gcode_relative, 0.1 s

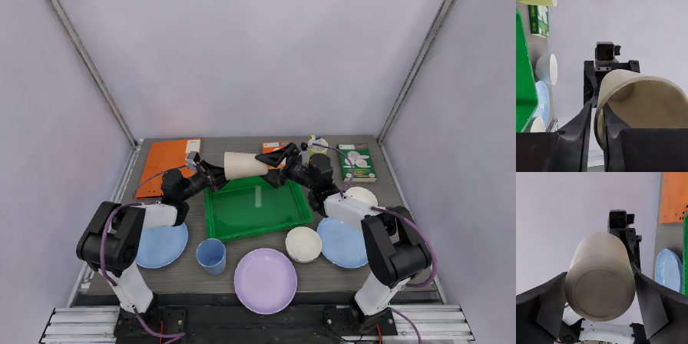R 395 -22 261, 57 82 0, 0 0 -100, 69. L 399 71 220, 59 -81 7, 0 8 100, 7. Camera -126 -23 882, 62 1 -78, 0 -100 -2

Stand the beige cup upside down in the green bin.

T1 G91 G1 X0.8 Y-1.3 Z0.1 A0.0 B-0.1 C-0.2 S28.3
T2 G91 G1 X0.6 Y1.5 Z-0.2 A-0.4 B0.5 C0.3 S34.2
